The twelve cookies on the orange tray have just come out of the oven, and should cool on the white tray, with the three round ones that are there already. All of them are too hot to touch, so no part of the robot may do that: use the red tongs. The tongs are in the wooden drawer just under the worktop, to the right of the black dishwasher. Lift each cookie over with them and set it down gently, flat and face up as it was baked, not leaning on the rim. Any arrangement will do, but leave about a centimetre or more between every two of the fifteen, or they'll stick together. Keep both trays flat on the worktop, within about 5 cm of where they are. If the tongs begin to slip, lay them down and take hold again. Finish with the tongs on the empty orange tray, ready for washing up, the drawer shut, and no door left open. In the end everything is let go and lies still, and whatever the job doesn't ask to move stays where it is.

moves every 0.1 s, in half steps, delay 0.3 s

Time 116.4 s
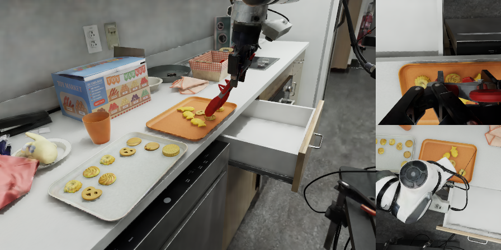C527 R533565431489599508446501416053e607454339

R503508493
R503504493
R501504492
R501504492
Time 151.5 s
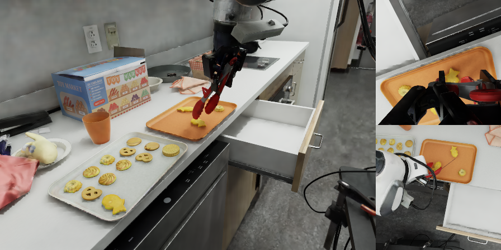C527 R518561414490599512421499439050e609453334

R493502506
R496502505
hold
hold
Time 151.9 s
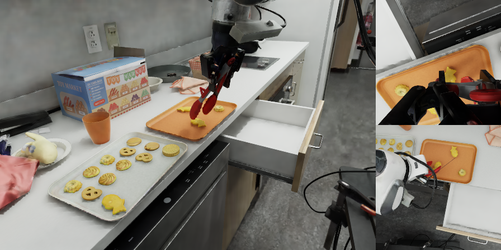C527 R517561414489599511421498439050e608453335

hold
hold
hold
hold
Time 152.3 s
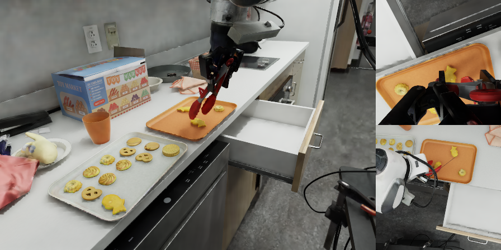C527 R516561415489599511421498439050e607453335

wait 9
R503506497
R503514497
R503522497
R503530497
R500532500
R499534502
R498528504
R498520504
R497514503
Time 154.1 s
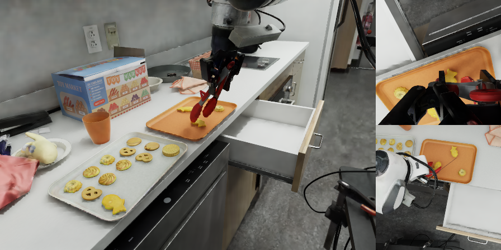C527 R517564414489599510421498439050e607453335

R497510503
R497510503
R498510504
R498510504
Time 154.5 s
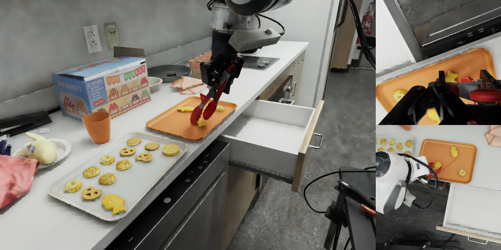C527 R517566414489599510421498439050e606454335

R498508504
R499504502
hold
hold
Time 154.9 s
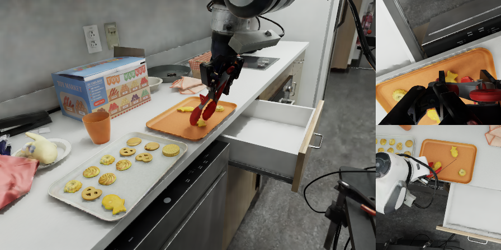C527 R516567414489599511421498439050e606454336

hold
hold
R500498500498500499483
R500498500498500499483
R500498500498500499486
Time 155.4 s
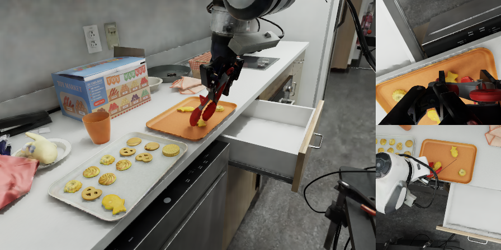C527 R516567414489599511421498439050e605454336

R500498500498500499488
R500482500500500500488
R500468500501500498488
R496442489501496498490
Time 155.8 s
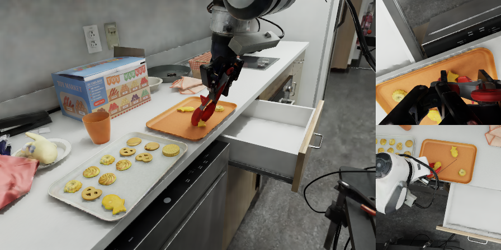C527 R516567414489599511421497439045e605454336

R493420477499492497490
R472428429499484497490
R455444384501478498490
R437468345502474496490
R430486327502474495490
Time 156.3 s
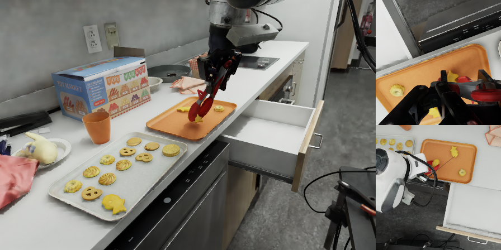C527 R514561413487599510422496438045e607453335

R432496321504476495490
R436500328504478495490
R438498333504478495490
R439496337505478498490
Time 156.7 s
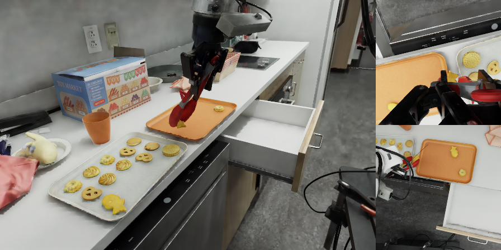C527 R502556391485599507432495427045e609452331

R437500345505478498490
R432502352505480498490
R446524395506484496490
R458548436508486497490
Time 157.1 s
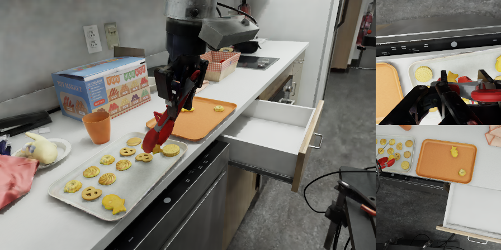C527 R490556363485599504443494418045e608452327

R475556478508494497490
R483554503507498499490
R488544512506500501490
R493536512
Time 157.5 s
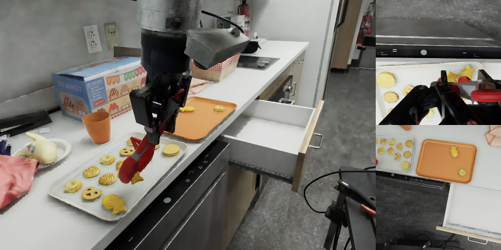C527 R483559344485599502453495412045e604453324

R495522511
R500512509
R500506509
R502502510
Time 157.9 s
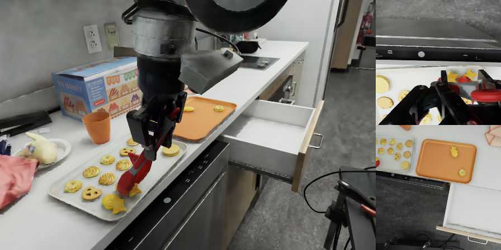C527 R481565344485599503453495412045e599454324

R502502510
R503502508
R503502508
R503502503
hold
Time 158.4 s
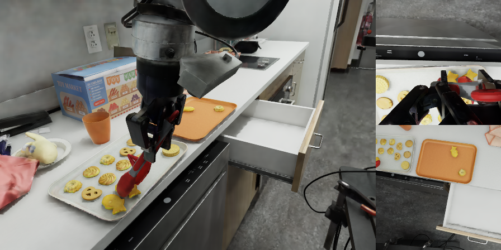C527 R481566344485599503453496412045e599455324

hold
hold
hold
hold
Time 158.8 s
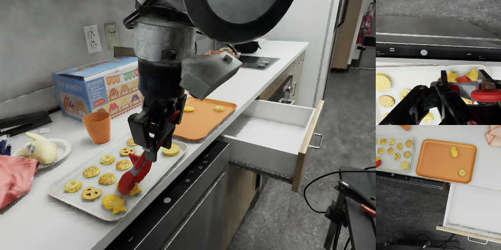C527 R481567345485599505454497411045e599455324

hold
hold
hold
hold
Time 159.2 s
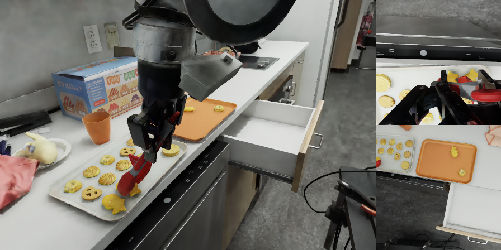C527 R481567345485599505453497412045e599455324

hold
R502498501500500500514
R502498501500500500506
R502484501500500500505
R502472501
R505448509501498498500
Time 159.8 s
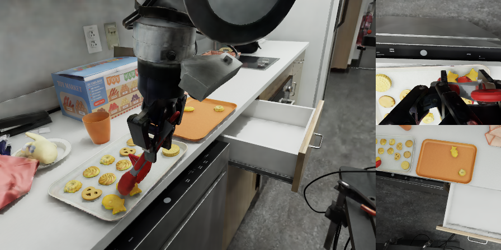C527 R481567345485599505453497412049e599455324

R512428518499496497500
R528438569500492496500
R542452617500488496500
R555478658500486496500
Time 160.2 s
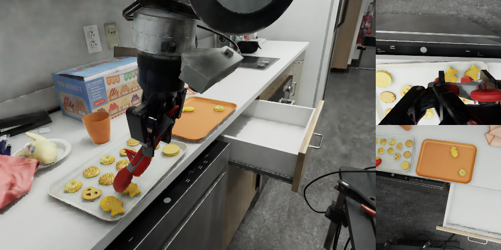C527 R481563346483598505453497412050e601454324

R560494675498486495500
R562506672495484496500
R561508665493482495500
R554508660493482497500
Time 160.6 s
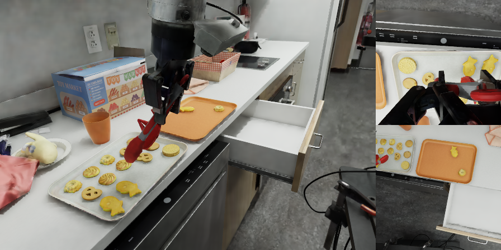C527 R486555363483598507456499410050e606452327

R550510660493482497500
R541510665493482497500
R537510669495482498500
R533510672495482498500
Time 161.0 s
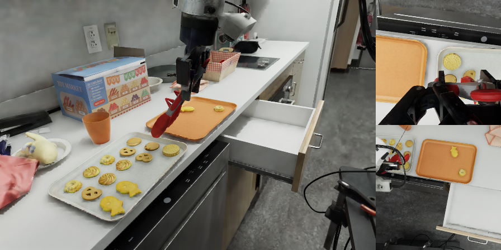C527 R498555391484598507461500408050e607453331

R530512675495482498500
R529512677495482498500
R528514679494482499500
R522516672494482499500
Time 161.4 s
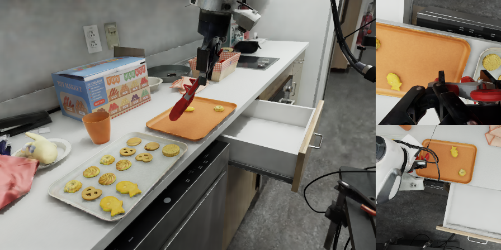C527 R508555417484599505467500406050e603455337

R519520664494482499500
R503532622494484499500
R490542583494486499500
R477538542493488501500
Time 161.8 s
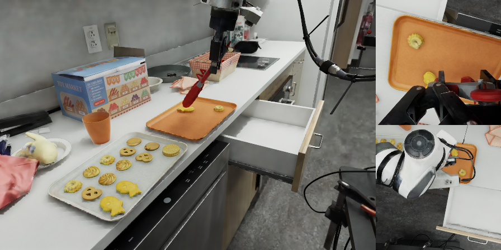C527 R518556442485599504472500404050e597460346

R470526518495490502500
R471514507494492504500
R475506502494492504500
R478506501493494506500
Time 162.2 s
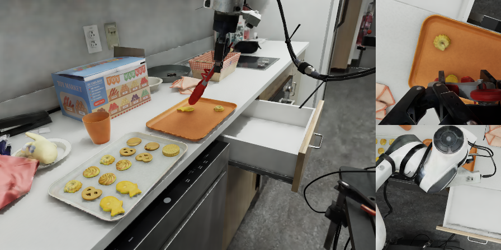C527 R521560455486599504475501403050e592465353

R480508500493494506500
R486510502494494504500
R491510505
R496506505
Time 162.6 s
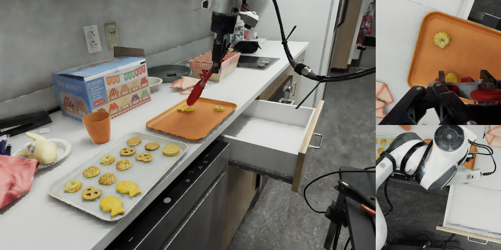C527 R519560455485599503477500403050e590467354

R497502503
hold
R499496497
R502496496
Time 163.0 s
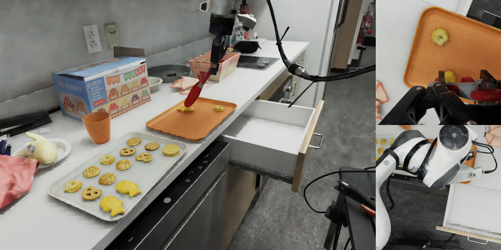C527 R518561456484599501479497402050e589468356

R503498497
R503498497
R503498497
R503498497
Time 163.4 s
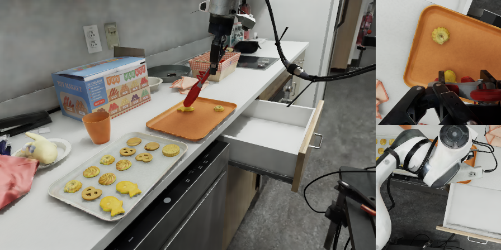C527 R517561456484599501479497402050e589468356

R503498497
R503498497
R503498497
R503498497
R502498496
R502498496
R502500496
R502500496
R502500496
R502502496
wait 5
R497508501
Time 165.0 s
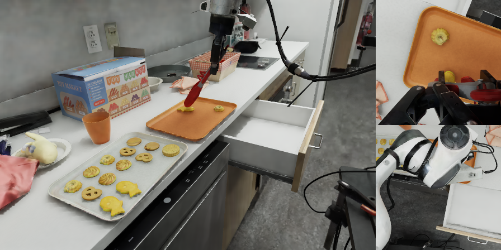C527 R518561456484599500479497402050e589468356

R500516500
R499522502
R498526504
R495528507
R493528510
R493522512
R492516514
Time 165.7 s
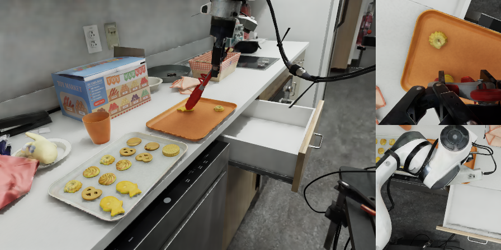C527 R518563454485599499479496402050e589468356

R492512514
R489510515
R491510511
R493510510
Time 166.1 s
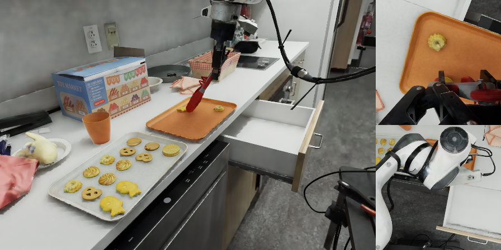C527 R519565454485599499479496402050e589468356

R495506507
R498500505
R498496504
R498494504
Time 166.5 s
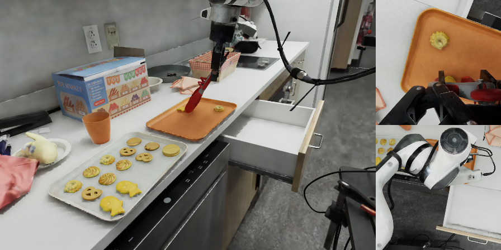C527 R518567455484599501478497402050e589469356

R498496504
hold
hold
hold
